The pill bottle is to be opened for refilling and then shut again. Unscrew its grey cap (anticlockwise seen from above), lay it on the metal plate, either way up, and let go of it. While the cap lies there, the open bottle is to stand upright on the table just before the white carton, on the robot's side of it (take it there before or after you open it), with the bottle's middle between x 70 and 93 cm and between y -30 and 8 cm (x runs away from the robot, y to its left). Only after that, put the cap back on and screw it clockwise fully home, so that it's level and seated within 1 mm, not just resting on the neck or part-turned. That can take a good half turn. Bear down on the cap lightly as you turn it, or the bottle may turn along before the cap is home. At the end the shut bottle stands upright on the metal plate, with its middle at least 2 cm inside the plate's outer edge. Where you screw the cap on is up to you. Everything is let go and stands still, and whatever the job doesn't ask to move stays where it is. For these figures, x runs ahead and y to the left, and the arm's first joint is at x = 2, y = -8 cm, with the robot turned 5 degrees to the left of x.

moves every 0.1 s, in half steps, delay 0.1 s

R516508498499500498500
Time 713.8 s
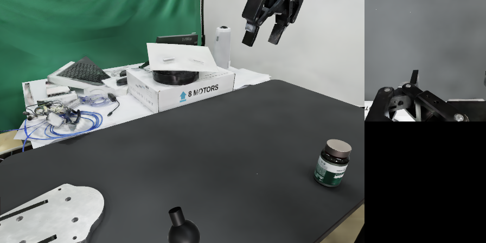C528 R539529380479597509426490434085e643442296

R535516495499500496500
R567530489497500493500
R587538485497500493500
R605552482496500491500
R613562481498500490500
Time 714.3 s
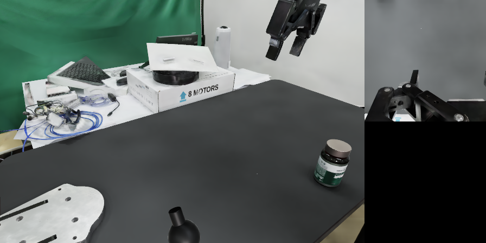C528 R557538377485599506425492435085e648444290

R613570481498498490500
R609572483496498491500
R602580486496500491500
R592586487496500491500
R567584491499500492500
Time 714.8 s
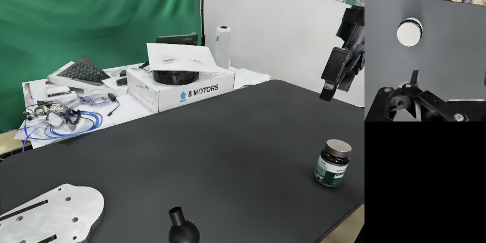C528 R585559372495600501424497435085e654447283

R545578495500500494500
R522558500498500494500
R510544503498500494500
R500516504
R499504503
